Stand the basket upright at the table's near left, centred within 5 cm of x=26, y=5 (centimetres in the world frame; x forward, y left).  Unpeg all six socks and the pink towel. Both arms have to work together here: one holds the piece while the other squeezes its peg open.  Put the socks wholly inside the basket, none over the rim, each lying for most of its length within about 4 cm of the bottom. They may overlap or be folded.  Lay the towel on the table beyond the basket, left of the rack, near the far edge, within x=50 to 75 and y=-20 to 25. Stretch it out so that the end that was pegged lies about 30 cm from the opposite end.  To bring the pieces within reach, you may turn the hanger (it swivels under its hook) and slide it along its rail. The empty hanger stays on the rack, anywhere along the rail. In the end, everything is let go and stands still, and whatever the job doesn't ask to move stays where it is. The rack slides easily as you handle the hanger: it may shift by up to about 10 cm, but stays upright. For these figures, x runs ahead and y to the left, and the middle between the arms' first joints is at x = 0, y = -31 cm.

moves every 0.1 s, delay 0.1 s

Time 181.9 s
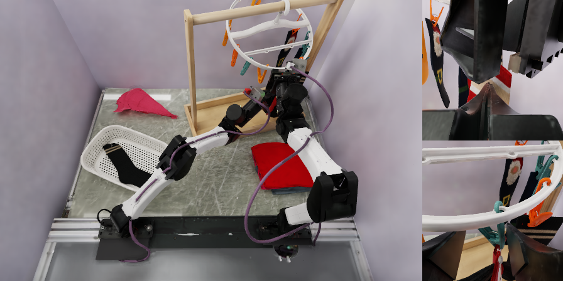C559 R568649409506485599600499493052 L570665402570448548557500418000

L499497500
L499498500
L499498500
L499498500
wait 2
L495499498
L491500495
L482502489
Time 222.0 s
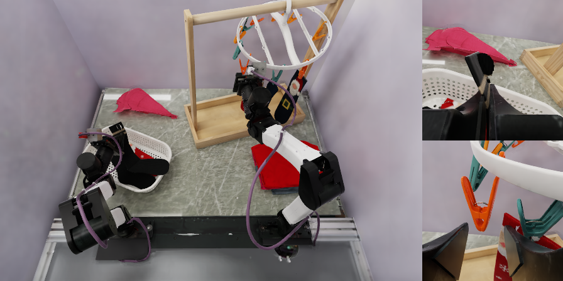C559 R535652411491481598600498509046 L416699372517496598594471483004

R504498465 L469525501496494494496
R507507453 L471521501498492496496
R507513448 L471518502499491497496
R516509449 L477510502501492498496
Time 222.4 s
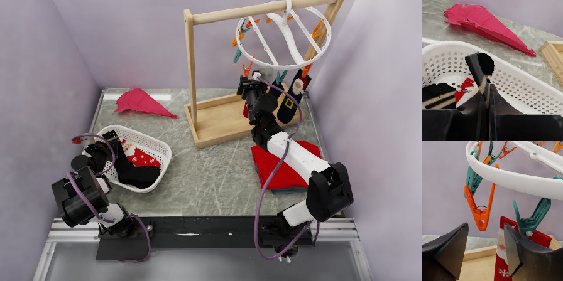C559 R538648403492476597600500508046 L405712371508507599592462495004

R526504452497501498500 L481505502502493499496
R536499455495502498504 L488495503504495501496
R540501457492502497500 L492491503504497501496
R540509463489502495506 L494490502504498501496
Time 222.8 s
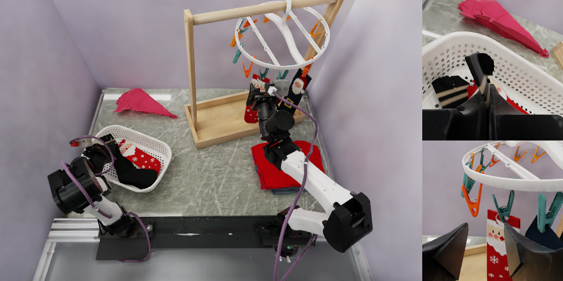C559 R545642386493470595600502508046 L400718371502510599591460503004

R536518469487500495500 L496492502504499500496
R521528480485498494500 L496491502504499500496
R509533490485496495500 L497492502503499500496
R496536500485494496500 L497494501
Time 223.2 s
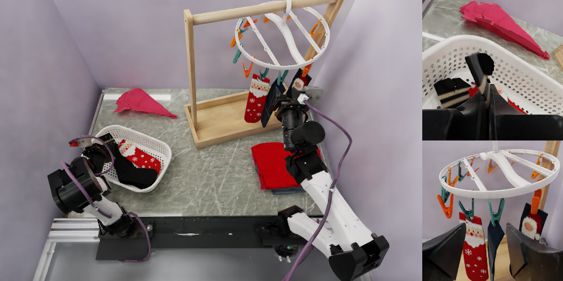C559 R562632372500468595600502500052 L399717371500508600592460503004

R491533504488494497500 L498495501
R489529507489495498500 L498496501
R490525506491496499500 L499496501
R491523506492496499500 L499496501
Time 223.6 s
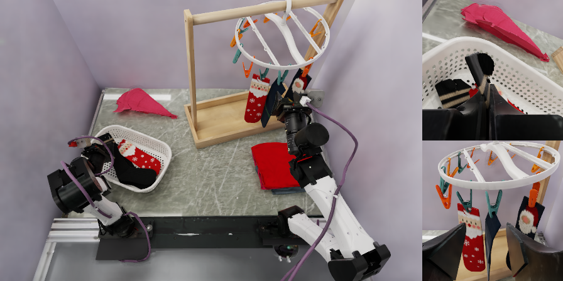C559 R563634370498473596600499502052 L399716371499508600591460504004

R492521506493497500500 L500497501
R493519506494497500500 L500497501
R494516505495498500500 L500497501
R497512503497499499500 L500498501
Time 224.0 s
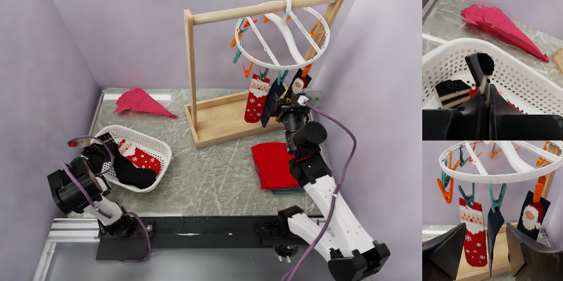C559 R561638371496477597600500504052 L399716371499507600591460504004

R499507501
R500502500
hold
R501498499
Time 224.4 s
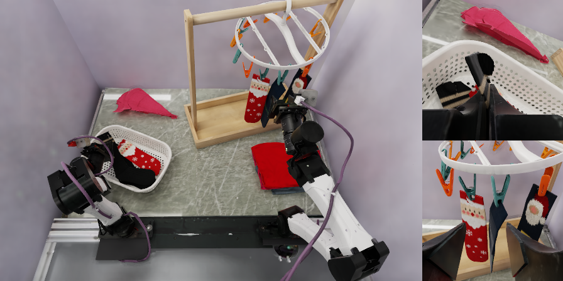C559 R561641372495480598600499505052 L398715371499506600592460503004

R501498499
R501498499 L501502500
L500502500
R501498500 L501502500
R501498500
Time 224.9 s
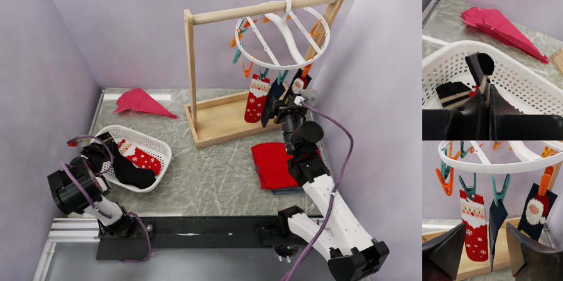C559 R561641372495480598600499505052 L398715372499507600592460503004

R500498500
R500498500
R500498500 L500501500500501500520
R500498500 L500501500500501500520
L500501500500501500518
hold
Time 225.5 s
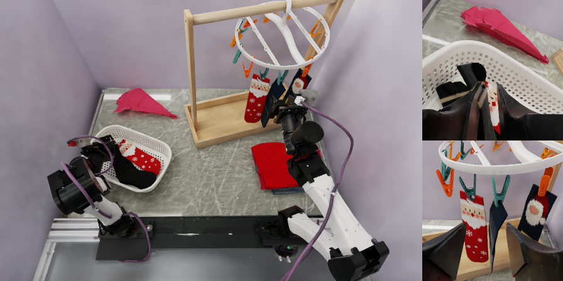C559 R561641372495479598600499505052 L398715372499507600592460503022

hold
hold
hold
hold
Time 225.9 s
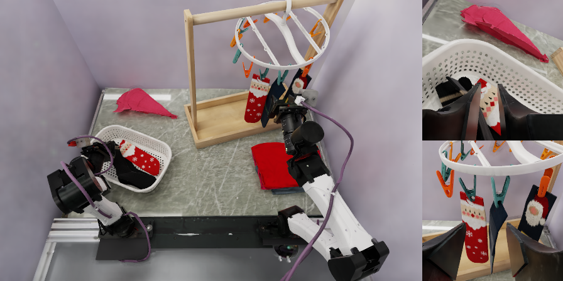C559 R561640372495479598600499505052 L399716372500507600591460503023

hold
L498496496499498501500
L495493492497497501500
L490487481492494502500
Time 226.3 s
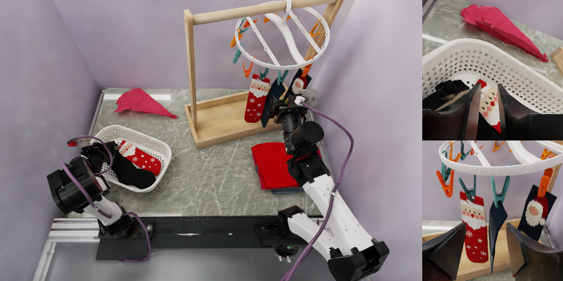C559 R561640372495479598600499505052 L398715371500507600591459503023

L485483473488491503500
L496477476486493505508
L510479483484495504508
L530479496484499504519
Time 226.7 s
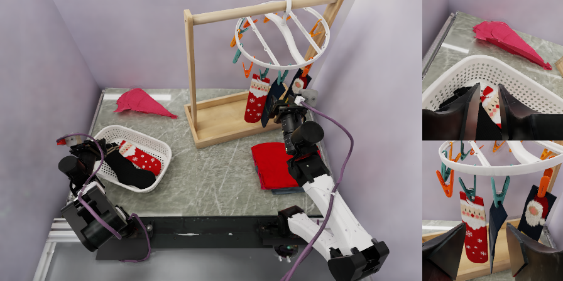C559 R561640372495479598600499505052 L394700366492506600595469509028

L543477506485502505513
L554477510488505506519
L556478509492506507510
L562487505496509507515
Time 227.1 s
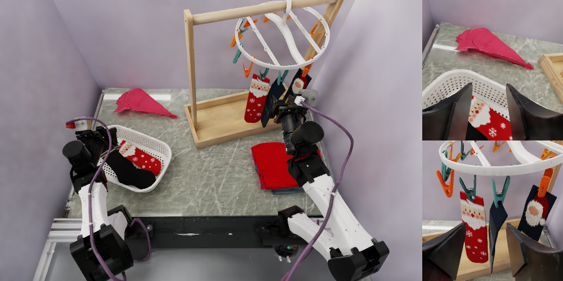C559 R561640372495479598600499505052 L411685369502509600597478500049

L566490504500511507508
L571489504504513507513
L573484505508514507508
L572477507511515507512
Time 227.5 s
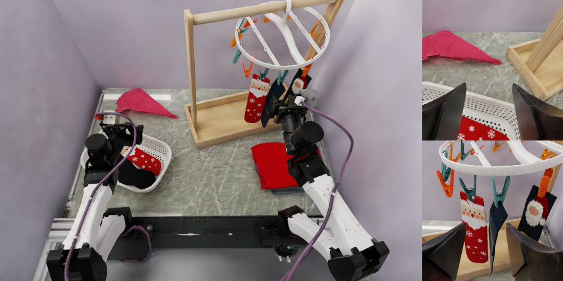C559 R561640372495479598600499505052 L437681370523509597596483479064

L572470509514515506508
L572468514515516504512
L574465516517518503508
L574466522517522499508
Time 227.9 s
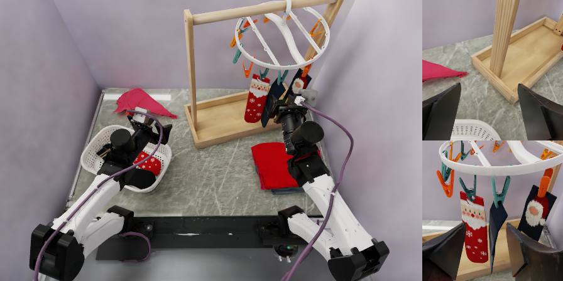C559 R561640372495479598600499505052 L463677372545504589589490455078

L575464525518525496500
L576465531518531492500
L581466532517538489500
L583467532517543487500
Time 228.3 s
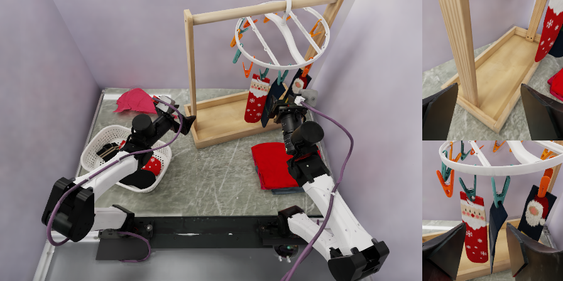C559 R561640372495479598600499505052 L485673383565495576576494435083

L583467530515546484500
L578469525514545484500
L571471521512544485500
L552476511509534489500
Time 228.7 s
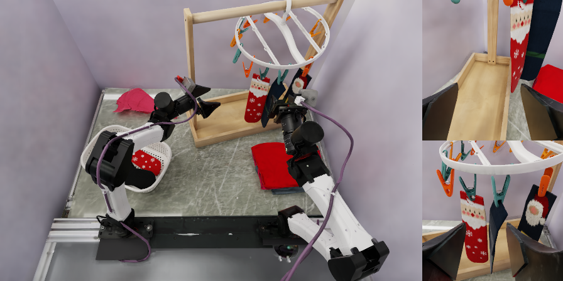C559 R561640372495479598600499505052 L508669397587480546546495411083

L537482503505526492500
L519490493500516496500
L510490490499509497500
L505494492497505498500
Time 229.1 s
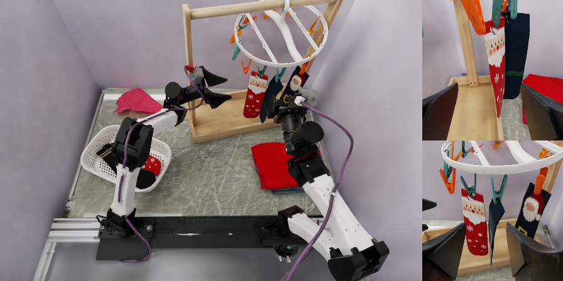C559 R561640372495479598600499505052 L522664403593468516517502402083

L504497495497502499500
L504498497497501499500
L504499498497500499500
L503499500497500499500
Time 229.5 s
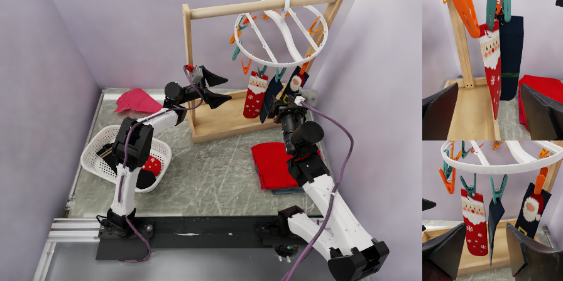C559 R561640372495479598600499505052 L522664401594467513514502401083

L503499500
L502499500
L502499500
L502499501
